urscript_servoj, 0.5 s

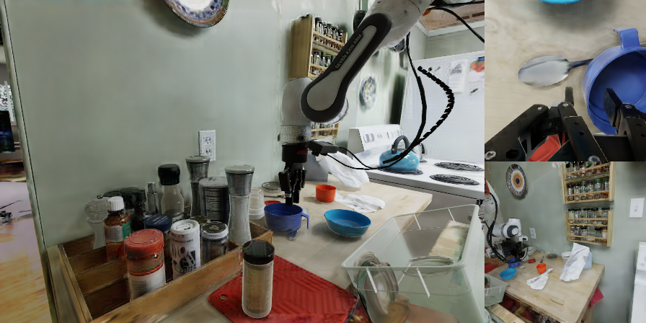R joints 12 13 13 -135 7 147 9, 447 233 63, -8 10 -99, -16 98 11, 36. Camera 54 784 307, 73 -65 -19, -66 -75 1
servoj([0.2079, 0.2323, 0.2325, -2.3592, 0.1204, 2.5662, 0.1499])
rq_move(150)

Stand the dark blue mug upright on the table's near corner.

servoj([0.2183, 0.2734, 0.2267, -2.3573, 0.1037, 2.6066, 0.1612])
rq_move(149)
